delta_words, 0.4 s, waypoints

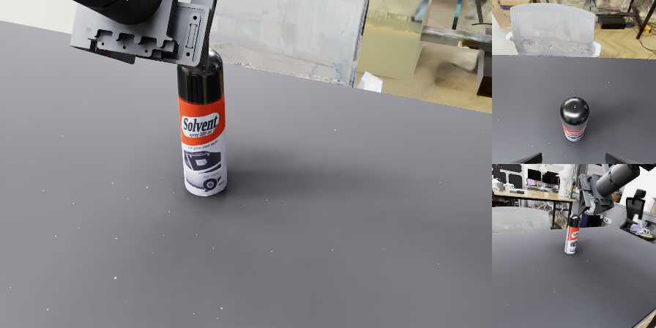R -78 283 521, 26 60 76, 95 0 -33, 74. Camera 495, 0 61 79, 100 0 0

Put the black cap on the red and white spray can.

done
